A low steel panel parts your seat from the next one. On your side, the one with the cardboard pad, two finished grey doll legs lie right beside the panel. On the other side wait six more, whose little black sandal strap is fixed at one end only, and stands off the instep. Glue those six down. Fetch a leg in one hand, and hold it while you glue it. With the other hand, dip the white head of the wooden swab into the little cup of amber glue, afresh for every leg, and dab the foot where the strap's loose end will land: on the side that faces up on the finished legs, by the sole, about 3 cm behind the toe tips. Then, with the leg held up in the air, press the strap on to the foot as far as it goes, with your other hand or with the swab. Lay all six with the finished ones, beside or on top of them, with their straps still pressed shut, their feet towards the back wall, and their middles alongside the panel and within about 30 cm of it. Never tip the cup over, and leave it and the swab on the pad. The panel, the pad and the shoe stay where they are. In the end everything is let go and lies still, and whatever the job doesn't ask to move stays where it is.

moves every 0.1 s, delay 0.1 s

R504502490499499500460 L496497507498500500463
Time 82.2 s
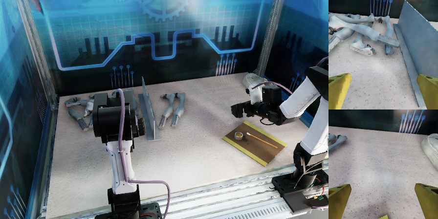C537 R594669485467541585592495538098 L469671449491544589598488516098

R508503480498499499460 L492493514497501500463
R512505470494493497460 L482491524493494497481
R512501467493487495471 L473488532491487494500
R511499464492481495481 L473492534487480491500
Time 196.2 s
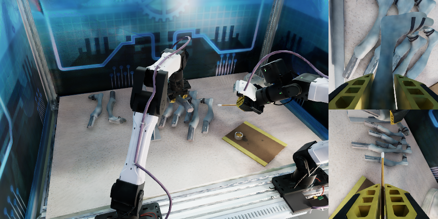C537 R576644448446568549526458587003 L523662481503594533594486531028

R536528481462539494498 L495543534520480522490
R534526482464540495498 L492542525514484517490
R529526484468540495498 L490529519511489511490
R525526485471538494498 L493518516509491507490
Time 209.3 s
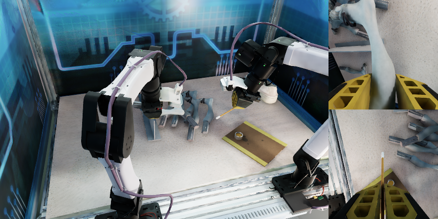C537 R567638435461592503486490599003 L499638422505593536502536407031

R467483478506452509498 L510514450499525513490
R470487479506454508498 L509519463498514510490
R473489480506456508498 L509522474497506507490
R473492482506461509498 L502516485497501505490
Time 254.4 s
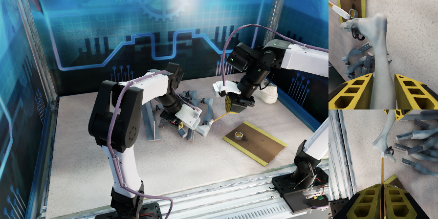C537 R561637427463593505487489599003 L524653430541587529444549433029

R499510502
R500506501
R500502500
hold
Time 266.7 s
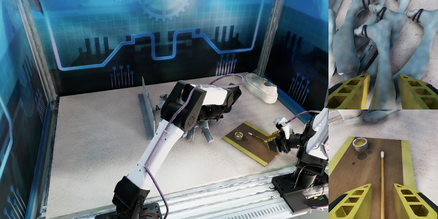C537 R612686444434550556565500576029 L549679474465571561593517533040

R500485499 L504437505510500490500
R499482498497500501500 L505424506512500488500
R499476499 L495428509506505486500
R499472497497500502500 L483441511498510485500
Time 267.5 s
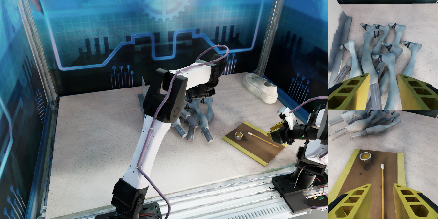C537 R612672444435549557565498576029 L538653480482575563597501526040

R499474499 L488492508494514493500
R500478500500499500500 L497501505494511496500
R501486501 L503501502496508497500
R501490501 L504498503498505496500
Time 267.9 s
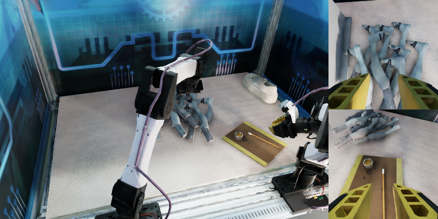C537 R612666444434550557565500576029 L531652482490580559599500517040

R501492502 L503499504499503496500
R502491504 L502499505500502496500
R502491505503499498500 L502499506500501496500
R502490505503499498500 L502499506500501496500
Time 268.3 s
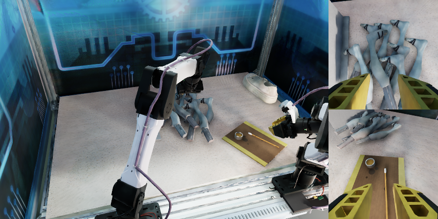C537 R612666443434550555565502576029 L532652481491581558599500514040

R502492504503500498500 L501499506500501496500
R502496502 L501502504
L501504502
L502503502
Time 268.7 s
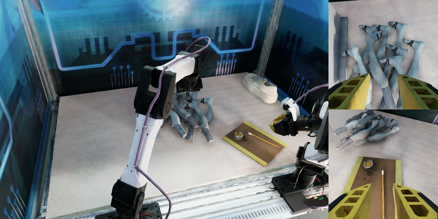C537 R612663444434550557565499576029 L532651483494581558599497514040

L502502502
L501500502
L501498502
L501497502
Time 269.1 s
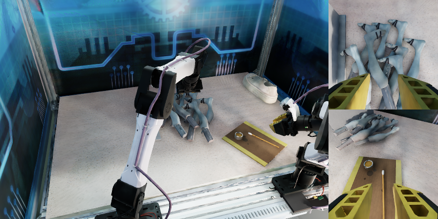C537 R612663444434550557565499576029 L532653482495582557599497513040

L501498502
hold
hold
hold
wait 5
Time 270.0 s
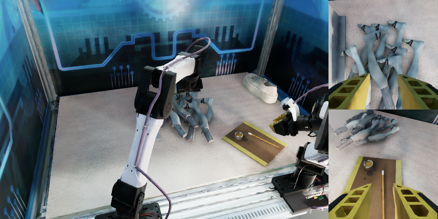C537 R612663444434550557565499576029 L532652483495582557599497513040

hold
hold
hold
hold
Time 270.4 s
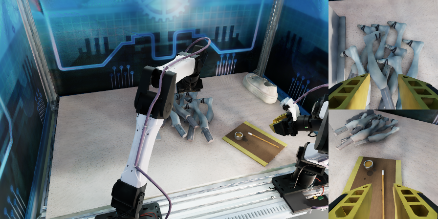C537 R612663444434550557565499576029 L532652483495582558599496513040

hold
hold
hold
hold
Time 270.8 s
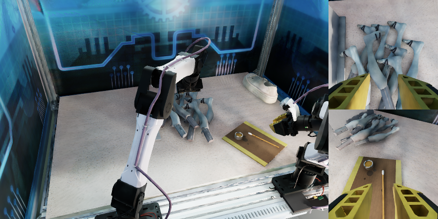C537 R612663444434550557565499576029 L532652483495582558599496513040

done
